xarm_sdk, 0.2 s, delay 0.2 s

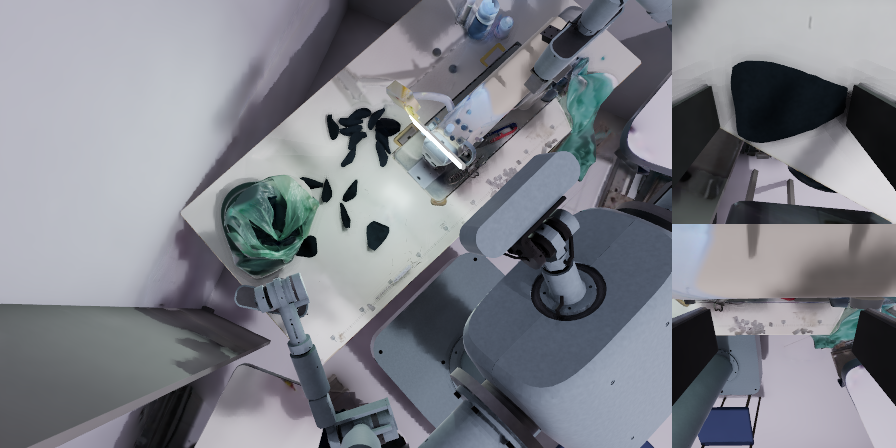R 313 -418 313, 0 -1 -100, -2 -100 1, 88. L 367 323 15, -1 1 -100, -81 -58 0, 83. Camera 257 237 1312, 12 -12 -99, -69 -73 0
right.set_servo_cartesian([313.0, -418.4, 312.5, 179.4, 0.1, -1.1])
right.set_gripper_position(847)
left.set_servo_cartesian([366.9, 322.9, 15.3, 179.8, 0.6, -54.3])
left.set_gripper_position(803)

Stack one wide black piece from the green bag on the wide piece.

right.set_servo_cartesian([313.0, -418.4, 312.5, 179.4, 0.0, -1.1])
left.set_servo_cartesian([366.5, 321.5, 12.4, 179.7, 0.6, -54.3])
left.set_gripper_position(810)
